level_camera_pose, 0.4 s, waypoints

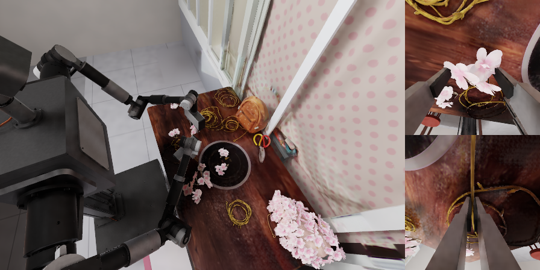R -79 945 449, 2 96 27, -70 21 -69, 2. L -45 904 602, 0 100 -1, 60 0 -80, 57. Camera 971, 0 85 52, 100 0 0
R480736362502596527430521431002 L489726400500600499560500420057

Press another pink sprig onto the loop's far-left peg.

R480736362502596527430521431000 L474726407499600499562500422045
